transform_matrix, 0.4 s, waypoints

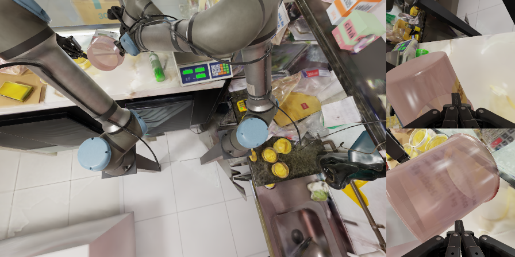R 535 237 133, -6 55 -83, 71 -56 -42, 0. L 527 409 131, -12 -73 -67, -20 68 -71, 0. Camera -116 4 751, 29 -12 -95, -15 -99 8
right matrix: 0.698 0.713 -0.063 0.535 0.620 -0.557 0.552 0.237 0.359 -0.425 -0.831 0.133; gripper: 0.000
left matrix: -0.973 -0.197 -0.121 0.527 -0.046 0.678 -0.734 0.409 0.227 -0.708 -0.668 0.131; gripper: 0.000

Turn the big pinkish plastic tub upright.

right matrix: 0.562 0.801 0.206 0.535 0.604 -0.568 0.560 0.226 0.565 -0.190 -0.803 0.131
left matrix: -0.996 0.049 0.076 0.534 -0.022 0.679 -0.733 0.391 -0.087 -0.732 -0.676 0.129
